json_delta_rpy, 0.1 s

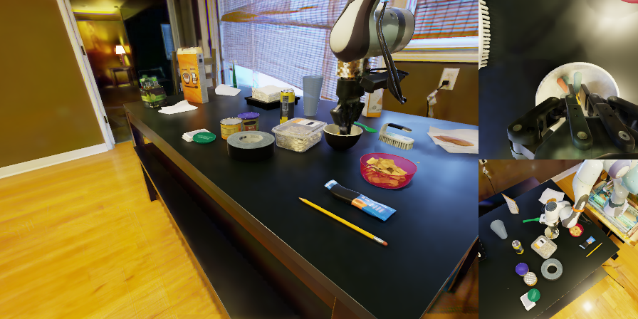R 508 -163 57, -3 -2 -100, 11 99 -2, 14. Camera 170 510 324, 72 -54 -45, -62 -78 -6

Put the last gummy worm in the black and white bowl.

{"arm": {"position": {"x": -0.2, "y": 0.3, "z": -0.4}, "grip": 0.00}}
